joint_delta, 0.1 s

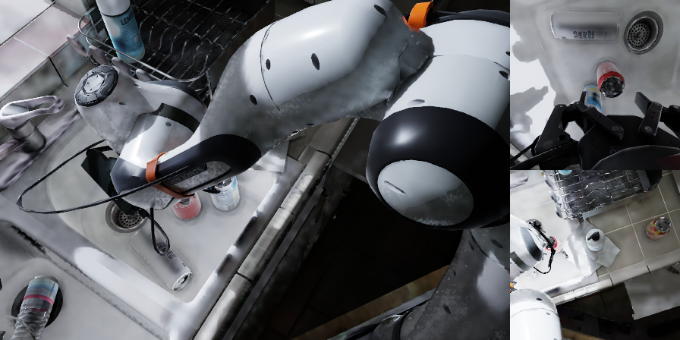R joints 15 17 22 -120 -21 129 119, 468 311 -27, 4 -16 -99, 93 36 -2, 87. Camera 17 319 754, 46 -19 -87, -39 -92 0

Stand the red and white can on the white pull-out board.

R507524488506478520529500
